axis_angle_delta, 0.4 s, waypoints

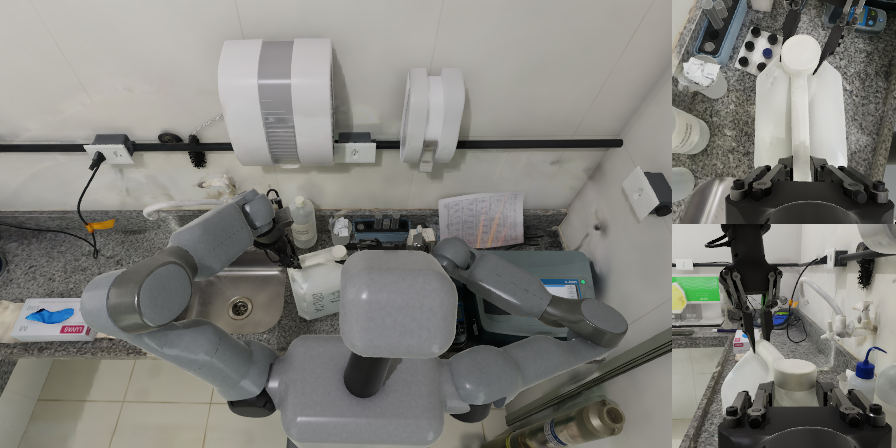R 380 53 270, 10 97 -20, 99 -10 1, 43. L 345 166 277, 10 -29 -95, -95 -31 0, 19. Camera -193 27 1265, 56 3 -83, 2 -100 -2

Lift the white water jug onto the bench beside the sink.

right position: 0.3 -1.0 -1.0; rotation: -0.64 0.76 -0.07 1.3; gripper: 0.0
left position: 0.3 -0.7 -0.2; rotation: -0.99 -0.16 -0.01 0.3; gripper: 0.0
